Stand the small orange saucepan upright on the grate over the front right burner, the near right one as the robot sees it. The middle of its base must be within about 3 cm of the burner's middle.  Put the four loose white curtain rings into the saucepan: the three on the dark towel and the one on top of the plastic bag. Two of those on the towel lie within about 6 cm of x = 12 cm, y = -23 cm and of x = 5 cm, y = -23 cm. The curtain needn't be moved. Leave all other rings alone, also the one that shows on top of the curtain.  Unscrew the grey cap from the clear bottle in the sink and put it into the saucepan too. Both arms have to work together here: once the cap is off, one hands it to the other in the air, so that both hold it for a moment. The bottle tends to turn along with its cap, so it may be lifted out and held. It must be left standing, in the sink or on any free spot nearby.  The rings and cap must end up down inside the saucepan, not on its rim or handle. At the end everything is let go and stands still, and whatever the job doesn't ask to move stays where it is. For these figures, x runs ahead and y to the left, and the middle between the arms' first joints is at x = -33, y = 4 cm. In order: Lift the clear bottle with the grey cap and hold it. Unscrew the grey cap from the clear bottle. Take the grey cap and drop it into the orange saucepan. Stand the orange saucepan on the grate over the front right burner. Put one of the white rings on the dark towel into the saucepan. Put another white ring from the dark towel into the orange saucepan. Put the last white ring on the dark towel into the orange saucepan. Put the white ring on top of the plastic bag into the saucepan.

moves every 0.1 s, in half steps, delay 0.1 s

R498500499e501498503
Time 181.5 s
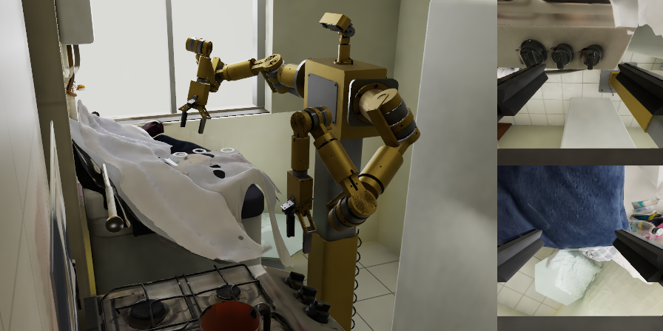C520 R435660798479597491418487555092e456614855 L537684579501600499464501593092e573638555

R490496498497502503500e502490511 L503502497
R482492502496502505500e506480525 L503502497
R478492507498504506500e512470538
R475490510495506507500e516460549
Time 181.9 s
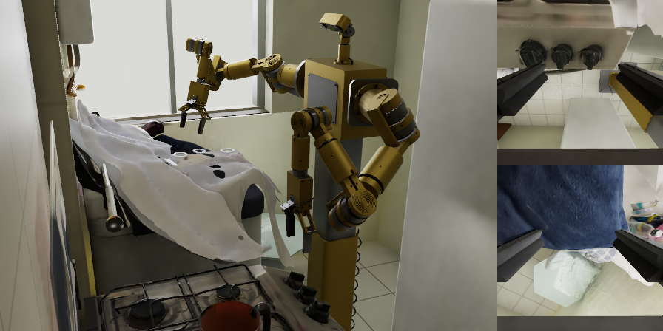C520 R434660798478597490417487555092e457612859 L537684579501600499464501593092e573638555

R472490513493508508500e525456560
R473494520492512505500e535452568
R476496525490514505500e545448576
R478496530486518503500e555450582
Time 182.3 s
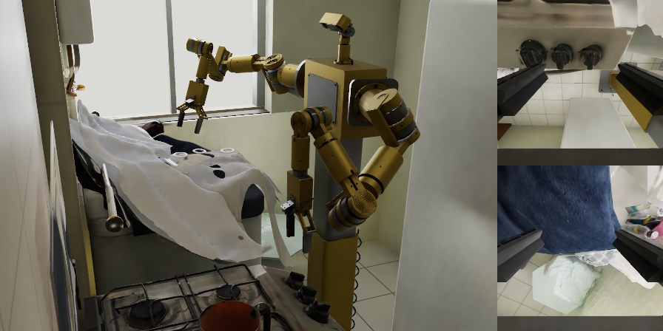C520 R430660800474595486420487559092e463603871 L537684579501600499464501593092e573638555

R481498535482522502500e569454585
R482502538478524501500e582460585
R487502542473530499500e592466585
R487500542469534497500e601476580
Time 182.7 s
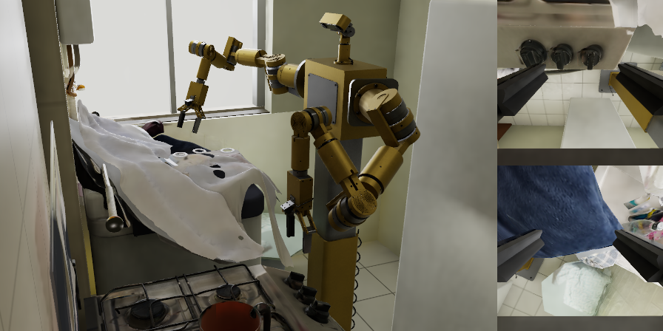C520 R429662805472593476429497570092e477595887 L537684579501600499464501593092e573638555

R485498541465538498500e608484572
R486500544463542497500e614494565
R483496545461544496500e616504555
R480492544458544498500e616514545
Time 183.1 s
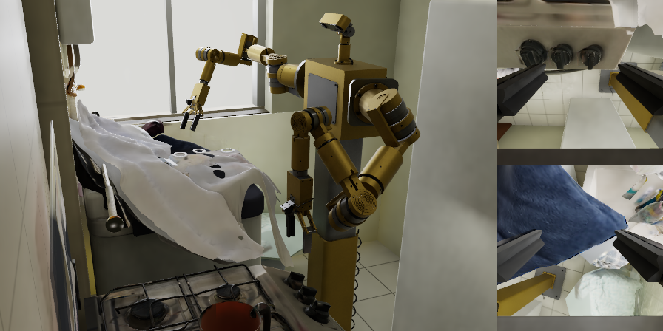C520 R428662810467586460449519584092e499592901 L537684579501600499464501593092e573638555

R479492546458546499500e615520536
R478492547460546500500e610526525
R480494548464542500500e598530517
R482494544466538500500e586530510
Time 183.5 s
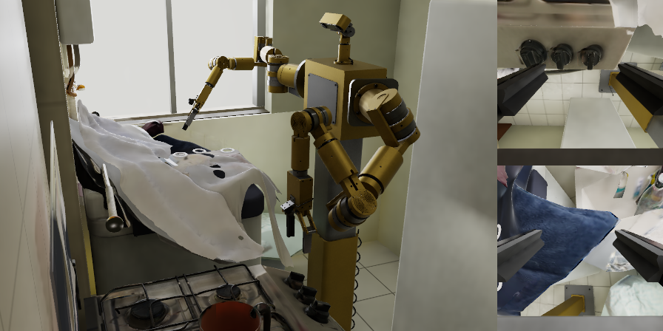C520 R425662817454572449476546586092e521596908 L537684579501600499464501593092e573638555

R483494541470534502500e575528504
R484496539477528500500e559524500
R486498531483520500500e541518498
R491498520489514500500e526512499
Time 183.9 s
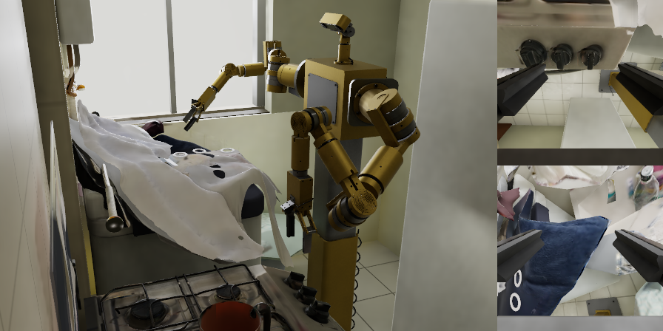C520 R423661823443562446494562578092e534600909 L537684579501600499464501593092e573638555

R493498512496508501500e513506500
R493496508
R493496506
R494496504
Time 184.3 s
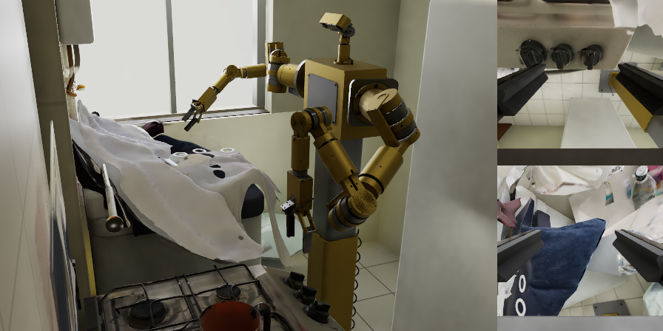C520 R423661825441560446498565576092e537601909 L537684579501600499464501593092e573638555

R493496506
R496498505
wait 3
R494502504503498503500e498498499
R482510521512498509500e496486501
R468520540524498517500e493470502
R461528554536494524500e491458501
R460532564545490529500e485448499
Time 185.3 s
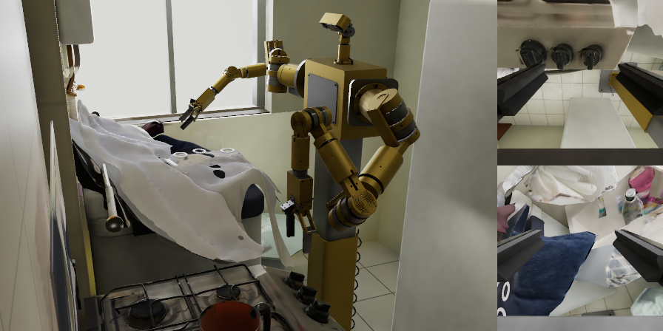C520 R416662831435559453490555583092e537598909 L537684579501600499464501593092e573638555

R461528567550486533500e482442498
R469526561554482533500e478440496
R478522549555478531500e472442494
R487516536551474529500e471446492
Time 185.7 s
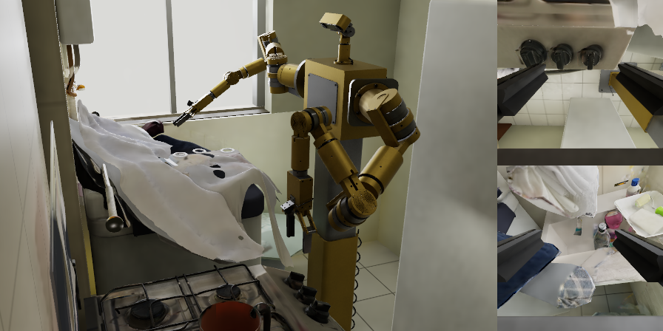C520 R407666845424555467470516594092e533587909 L537684579501600499464501593092e573638555

R495514524546474525500e472452490
R502512513539476521500e474460490
R507510505529482515500e479472492
R508508503516490508500e489484496
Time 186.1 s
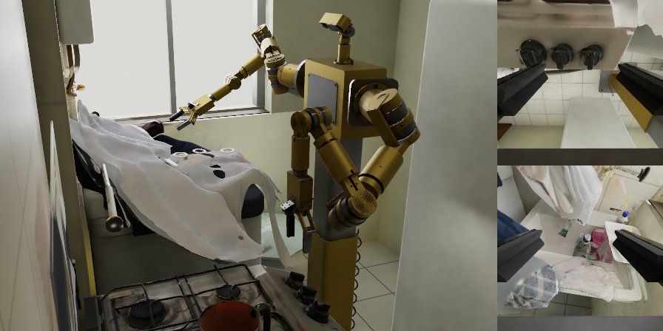C520 R405666849419550469454479586092e528578907 L537684579501600499464501593092e573638555

R504504501506496502500e494492498
R502504501
hold
hold
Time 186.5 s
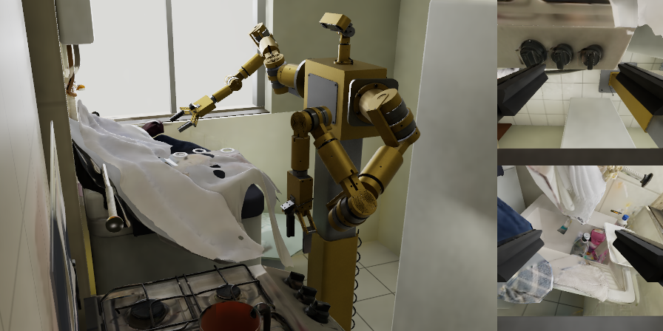C520 R406668850419550469452474584092e526576906 L537684579501600499464501593092e573638555

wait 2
R490502503e490500498
R467508509497502501500e462500494
R436520513495504502500e422502486
R412538508490506503500e387512478
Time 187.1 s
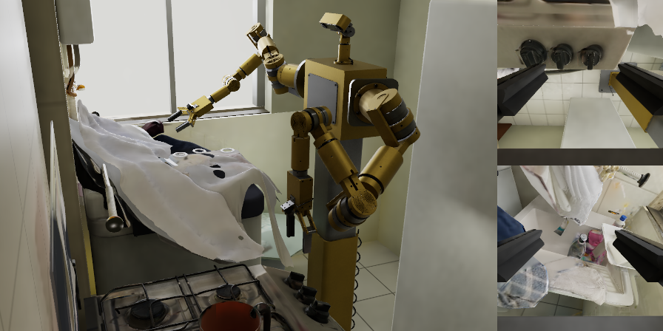C520 R401668851418548470454474585092e520576905 L537684579501600499464501593092e573638555

R402558500488506504500e366530466
R402580490486504503500e359552455
R416600480482504502500e366578447
R437616475480504503500e385604443
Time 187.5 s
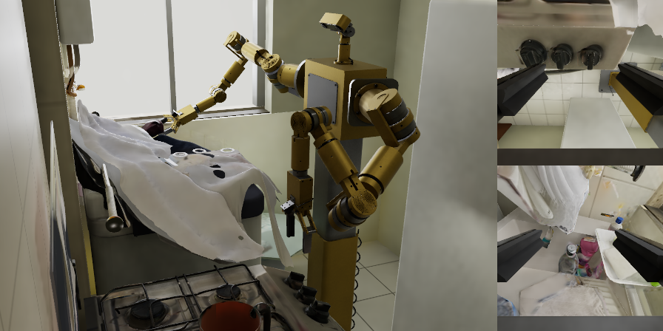C520 R379677853414540470460481590092e496584898 L537684579501600499464501593092e573638555

R465626472480504503500e412620442
R491628478480504501500e440624448
R509612480480504501500e465614455
R520588486485502501500e485590467
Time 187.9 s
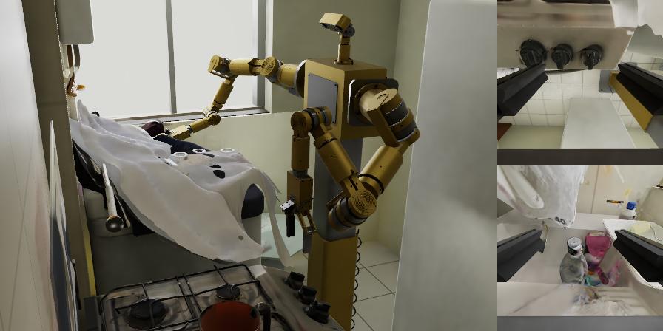C520 R370698849411531468464494593092e479605888 L537684579501600499464501593092e573638555

R520560492492502499500e496556482
R512528496e500522494
R505510498
hold
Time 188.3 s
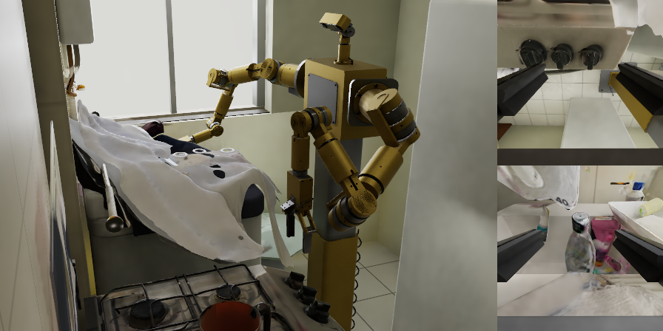C520 R373708848410529467466499594092e477616884 L537684579501600499464501593092e573638555

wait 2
R492506497500498500495
R483512494500498500495
R479512492500500500491
R480512491500500500494
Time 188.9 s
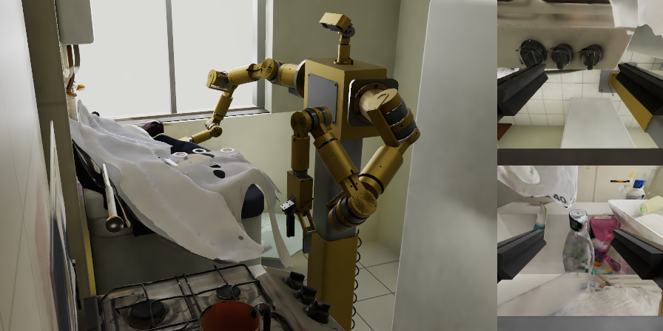C520 R371709848410530467465499594087e477618883 L537684579501600499464501593092e573638555

R480512491500500500492
R480514491500500500495
R479514492500500500492
R479512492500500500495
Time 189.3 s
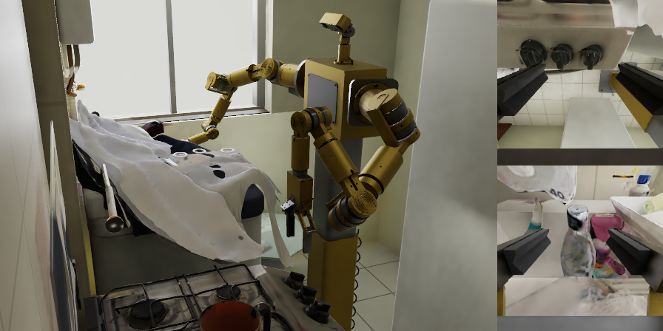C520 R367712847410530467465499594077e476621881 L537684579501600499464501593092e573638555

R478512490500500500492
R478512490500500500495
R480512491500500500492
R480514491499500502495
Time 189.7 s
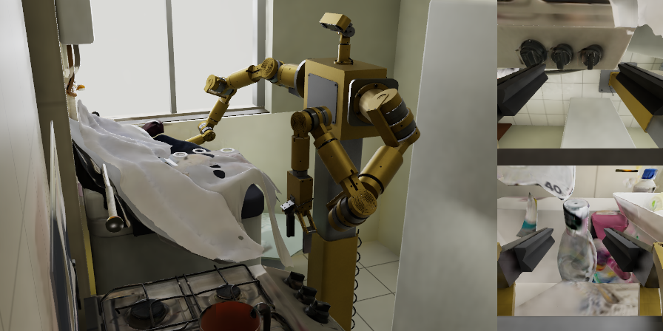C520 R363715846410530468466498594068e475625878 L537684579501600499464501593092e573638555

R488508493499498502460
R498504495500498500460
R498500499500500500460
R498498499498500499460
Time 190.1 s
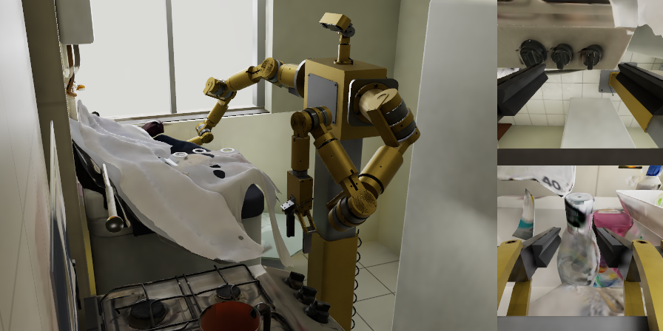C520 R360717844410530467465498594051e474628875 L537684579501600499464501593092e573638555

R501500498500500500460
R500498500500500500460
R504470501
R508442503
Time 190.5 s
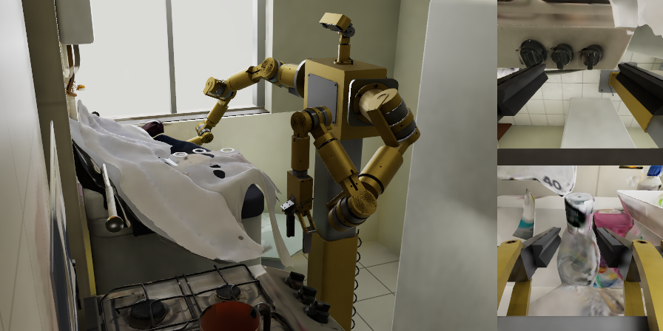C520 R361716843411530466464499593051e474626876 L537684579501600499464501593092e573638555

R509410510
R509390512
R510380512
R510378514
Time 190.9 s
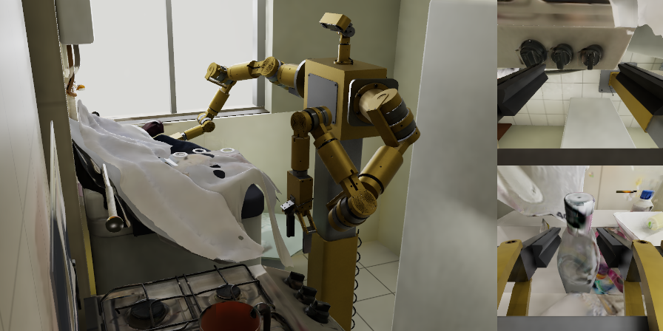C520 R364700843411531466464500593051e477610885 L537684579501600499464501593092e573638555

R513380516
R515380516
R521380518
R525378518
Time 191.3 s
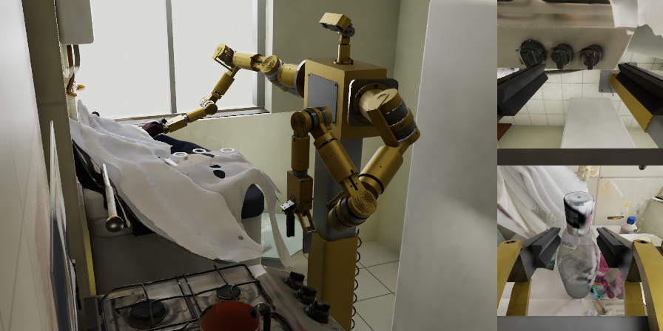C520 R368678845411532466465500593051e486592894 L537684579501600499464501593092e573638555

R527382520
R527382520
R532384522501502504490
R539386523500502506490
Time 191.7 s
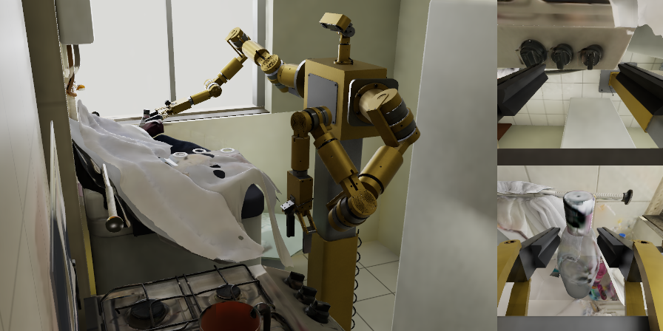C520 R374655848411531466465500593052e500577900 L537684579501600499464501593092e573638555

R544392525499502508490
R548396526498502510490
R542414524499500508490
R535428521500500506490
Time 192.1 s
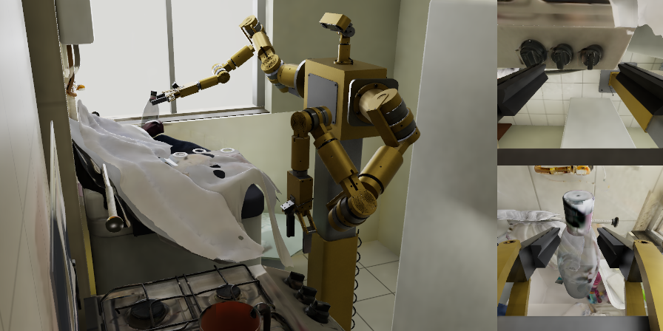C520 R383634851409525466465501594052e515565901 L537684579501600499464501593092e573638555

R519462513
R506488507
hold
hold
